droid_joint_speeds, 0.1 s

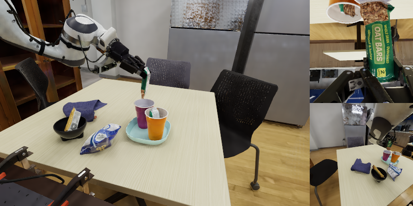R joints 71 81 -74 -108 21 130 87, 613 -101 253, 0 -85 -52, 100 0 0, 40. Camera 6 -339 436, 86 28 -43, 32 -95 4

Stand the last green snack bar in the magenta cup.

[-0.03, 0.03, 0.04, 0.03, 0.02, 0.02, 0.03, 0.98]
